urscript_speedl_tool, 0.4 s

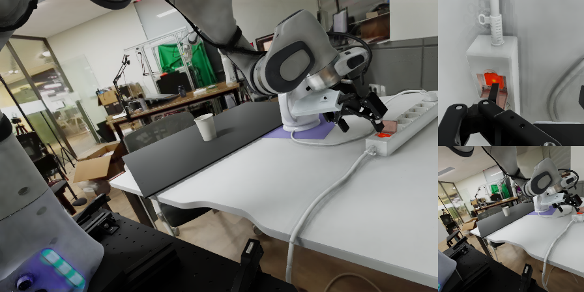R 318 267 543, 42 91 0, -42 19 89, 89. Camera 307, -10 34 93, 96 29 0

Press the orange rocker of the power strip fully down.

speedl(in_tool([0.007, 0.004, 0.020, 0.00, 0.00, 0.00]), a=5)
rq_move(0)
